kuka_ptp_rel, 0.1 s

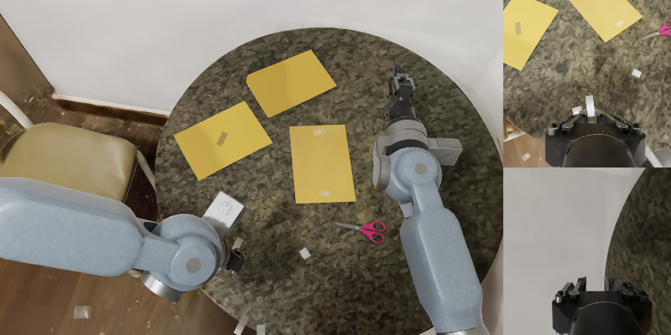R joints -36 68 9 82 115 18 27, 746 -254 119, 95 -3 -31, -31 1 -95, 33. L joints -45 -56 98 -126 -141 15 -50, 351 53 56, 24 -15 -96, -50 -86 1, 13. Camera 151 0 910, 41 3 -91, 8 -100 0

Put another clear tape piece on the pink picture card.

R: GRIP(33.8)
L: PTP_REL {A1 1.33, A2 -0.20, A3 -1.83, A4 3.49, A5 1.11, A6 2.09, A7 0.64}
L: GRIP(0.0)
